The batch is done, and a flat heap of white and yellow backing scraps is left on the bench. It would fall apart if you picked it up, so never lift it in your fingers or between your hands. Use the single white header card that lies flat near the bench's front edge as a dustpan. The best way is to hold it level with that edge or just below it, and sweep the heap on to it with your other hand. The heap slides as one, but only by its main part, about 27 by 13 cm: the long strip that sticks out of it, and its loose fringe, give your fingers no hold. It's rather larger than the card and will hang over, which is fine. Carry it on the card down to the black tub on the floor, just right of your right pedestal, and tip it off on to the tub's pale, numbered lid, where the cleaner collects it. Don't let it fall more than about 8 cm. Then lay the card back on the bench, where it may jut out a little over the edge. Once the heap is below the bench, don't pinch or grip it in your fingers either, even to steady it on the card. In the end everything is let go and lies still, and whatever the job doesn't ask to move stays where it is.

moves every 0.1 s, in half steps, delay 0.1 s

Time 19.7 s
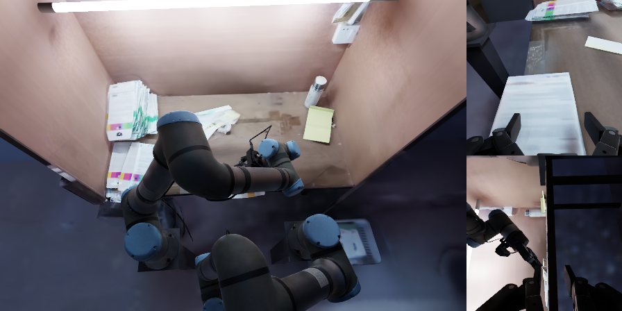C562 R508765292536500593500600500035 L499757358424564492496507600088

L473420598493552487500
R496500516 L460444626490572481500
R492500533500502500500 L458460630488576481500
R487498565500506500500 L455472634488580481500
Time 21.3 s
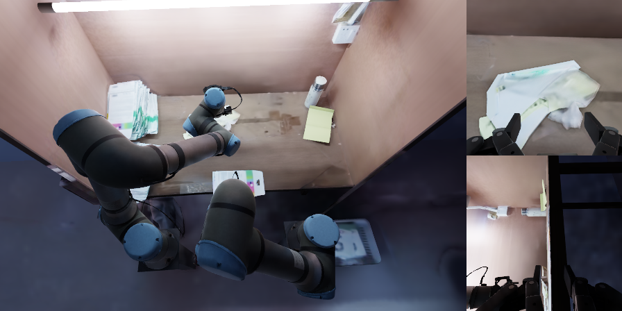C562 R506765336545500589500600500035 L478733428495589546599500511088

R503498508
hold
hold
R498498500500500500464 L496508518
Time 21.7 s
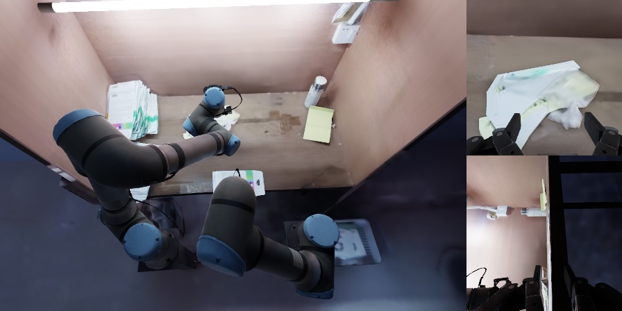C562 R507765338545500589500600500035 L478733429495589546599500511088

R498498500500500500464 L494516534498500500500
R500498500500500500464 L493528564494500499500
R500498500500500500481 L491534582492500499500
L489542597490500499500
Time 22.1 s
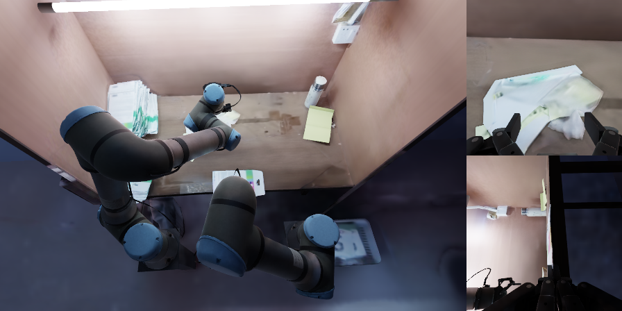C562 R507765338545500589500600500002 L477736436496589545599500511088

L487546599490500499500
R497498488 L487546599490500499500
R497494474 L487546599490500501500
R486496444 L488552591490500501500
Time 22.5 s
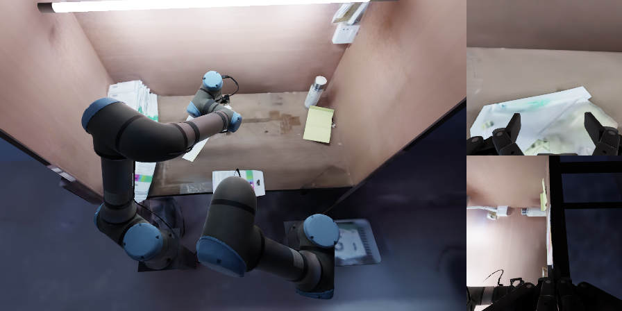C562 R507764336545500589500600500002 L475744454496592539599500511088

R480498423 L491558584490500499500
R472502404 L492570557494500499500
R475502401 L496574540
R472502402 L496566518
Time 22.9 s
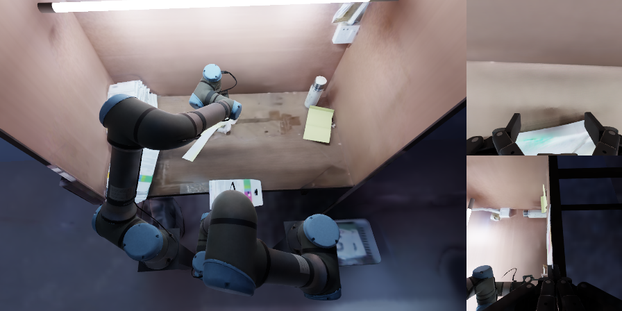C562 R503764323545500589500600500002 L474754467496594534599500511088

R474502407 L497554512
R482508430 L498528502
R488514448 L498516500
R495516469 L498502498
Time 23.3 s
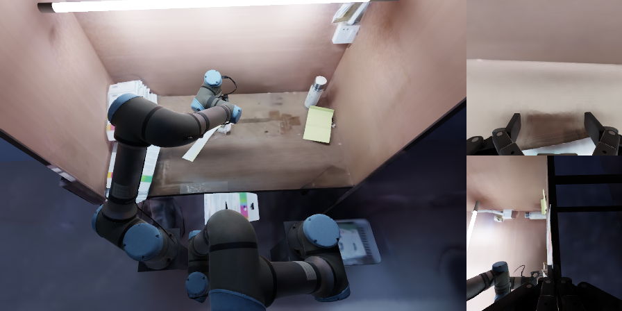C562 R499764308545500589500600500002 L474763469496594535599500511088

R497516474
R500510486
R501506494
hold
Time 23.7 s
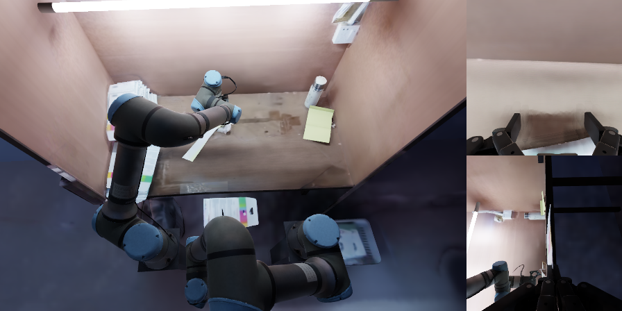C562 R498766304545500589500600500002 L473763469496594534599500511088

hold
L501512492
L502524486
L504522466
L507514451
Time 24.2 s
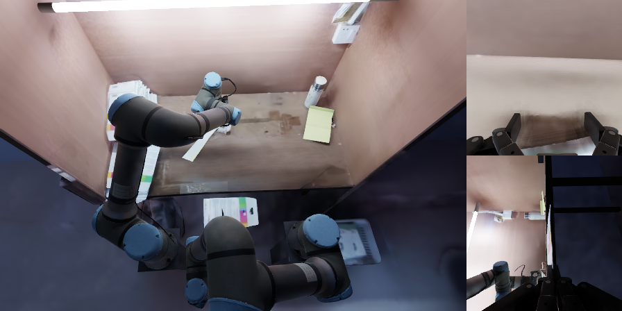C562 R498767304545500589500600500002 L473765468496594535599500511088

L509502439
L510496441
L509496437498496498500
L506496430498492498500
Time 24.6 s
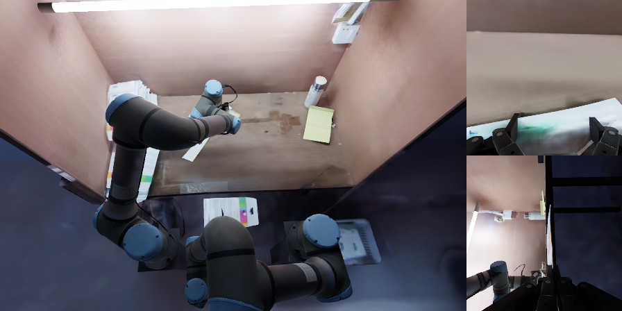C562 R498767304545500589500600500002 L474767457496594534599500511088

L507498418496488500500
L510498409494488499500
L513498399488488499500
L516498393484490496500
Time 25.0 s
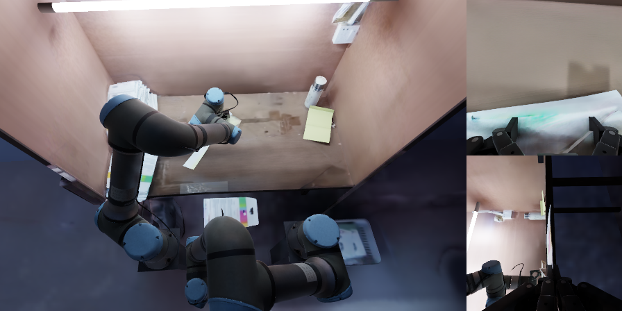C562 R498767304545500589500600500002 L475767442494595531598500518088

L520500390482494496500
L522500390482496496500
L526500392482498496500
L528500392483498494500
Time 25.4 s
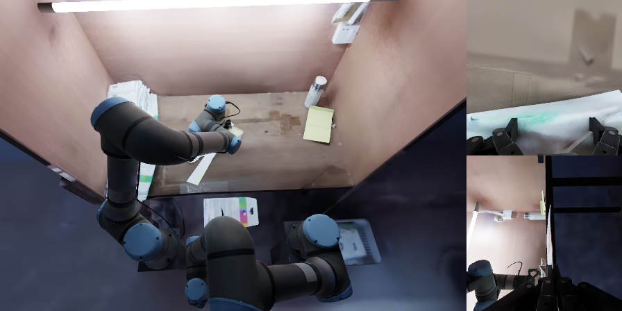C562 R498767304545500589500600500002 L479767420495598519598501522088

L530500393483502494500
L530500393482506496500
L530498395482510496500
L530500395482510496500
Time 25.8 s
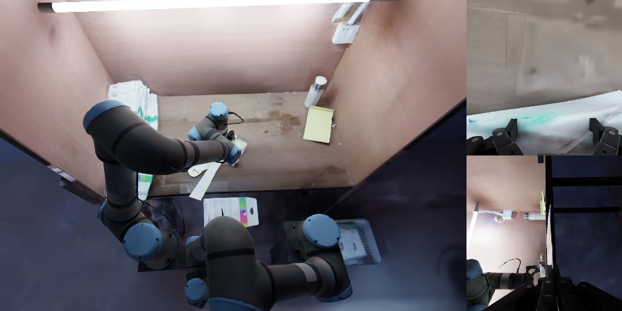C562 R498767304545500589500600500002 L483767404498600509598500520088

L528500394484512496500
L530500395484514498500
L526498394486516498500
L523496396486516498500
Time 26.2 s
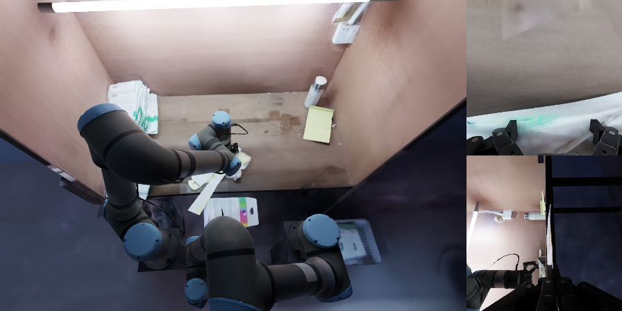C562 R498767304545500589500600500002 L488767382500600498599500511088

L515498399490512499500
L512498405490506499500
L508498412490500499500
L509496418490500499500
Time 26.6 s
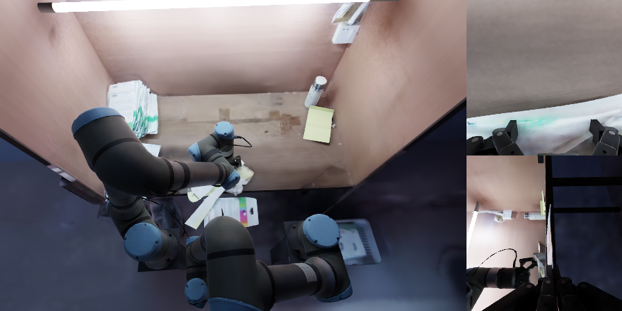C562 R498767304545500589500600500002 L490767367500600492600500506088

L506498426492500499500
L506498430494500499500
L505498440494500499500
L506498442494500499500
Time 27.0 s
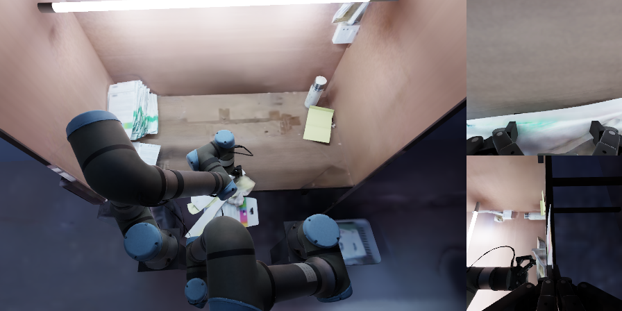C562 R498767304545500589500600500002 L491767354501599487600500506088

L505498450494500499500
L505498452
L504498460496500500500
L504498464
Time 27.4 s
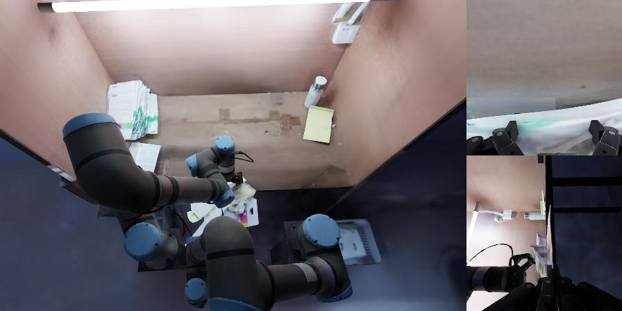C562 R498767304545500589500600500002 L491767345501599484600500506088

L502498480
L503498490
hold
hold
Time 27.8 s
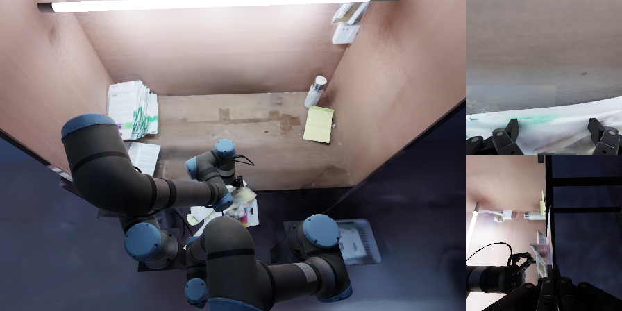C562 R498767304545500589500600500002 L492767342501599483600500506088

R502496480 L501482506
R504492462 L501466510
R510502429 L493434525
R514514411 L484418536
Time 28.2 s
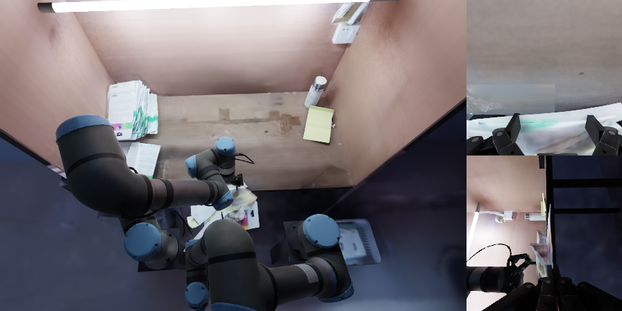C562 R499766299545500589501600500002 L491763343500599483600501506088

R521536384 L458410556506500499500
R524548372 L437416566510500499500
R527558362 L416424573514500500500
R527556362 L411428575514500500500
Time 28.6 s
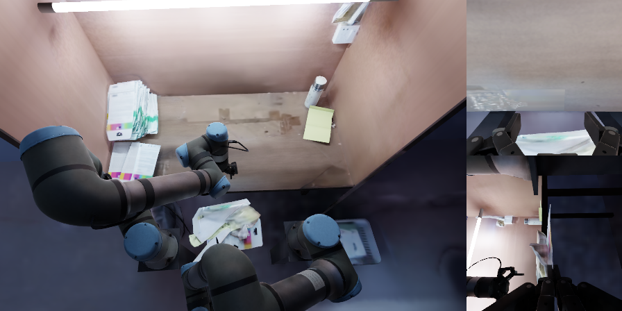C562 R502773279545500589500600500002 L483748352501599487600500506088

R529556362 L407434574514500502500
R527556362 L407436574514500502500
R529558362 L418442566512500501500
R529558362 L427450556510500499500
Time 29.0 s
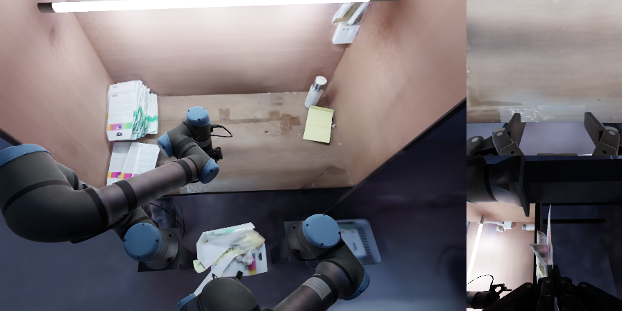C562 R507783254545500589500600500002 L467736365500600495600500506088

R543560368 L451464539508500499500
R554562373 L465474528
R582562394 L487488513
R598562410 L493494507
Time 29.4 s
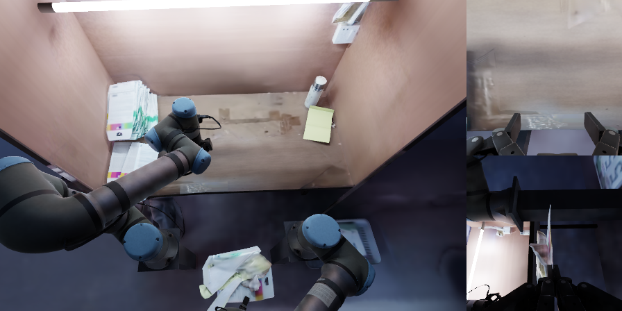C562 R516794231545500589500600500002 L458730372500600499600500506088

R623556443
R631554462
R642548487
R643546497
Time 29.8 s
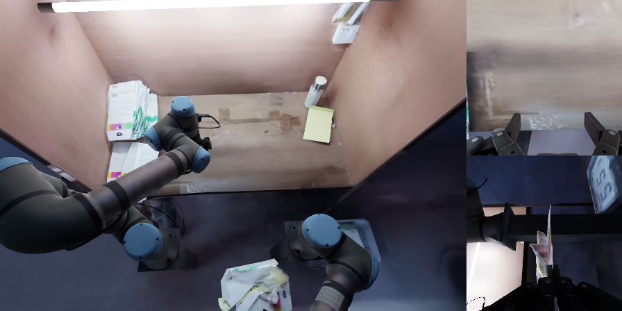C562 R537804221545500589500600500002 L458730372501600500600500506088

R646544506
R646542506
R646542506
R644542506
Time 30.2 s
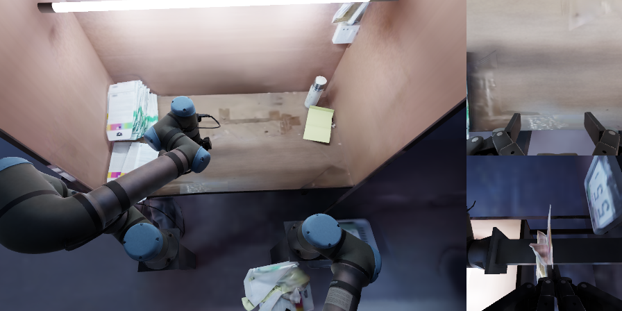C562 R563812221545500589500600500002 L457730372500600500600500506088

R646544508
R646544508
R646542508
R644542506
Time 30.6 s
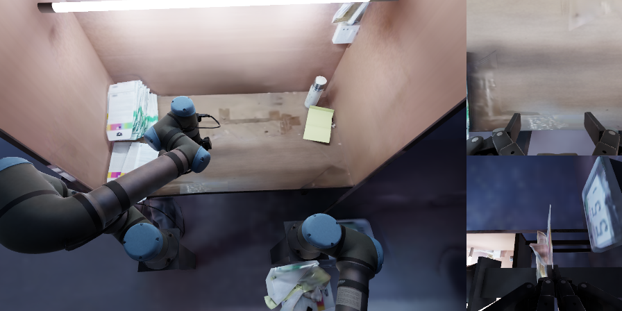C562 R589820222545500589500600500002 L458730372500600500600500506088

R644542506
R646544504
R646544506
R646544506
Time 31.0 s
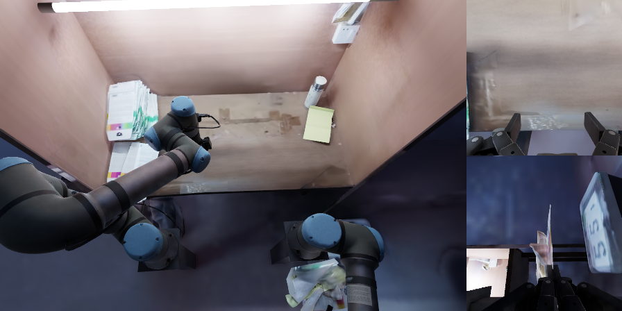C562 R616827223545500589500600500002 L458730372500600500600500506088

R643546514
R641548519500498500497
R632554543498498500497
R624556560
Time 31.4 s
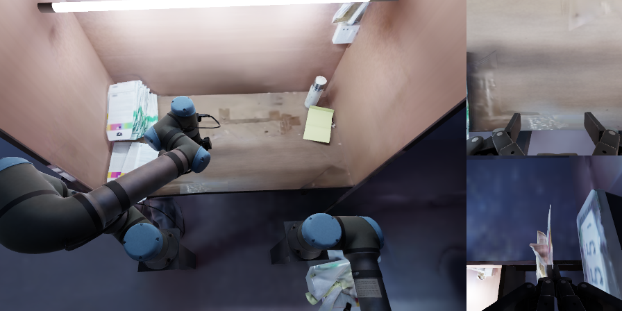C562 R641836226545500590500600500002 L458730372500600500600500506088

R603562588494500499497
R588564600494500499497
R561562619492500499497
R548562628494500501497
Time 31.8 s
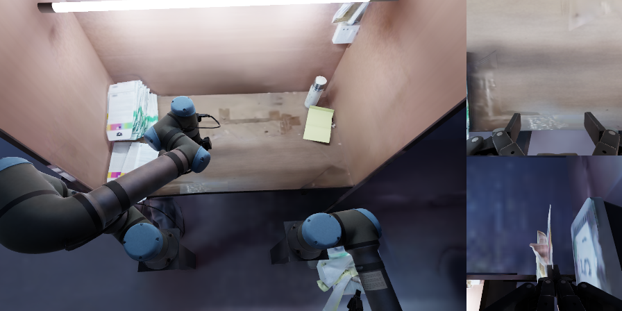C562 R659847242544503590501600497002 L458730372500600500600500506088

R533560636492500501497
R531560636492500501497
R525554621492500499497
R522552609492500499497
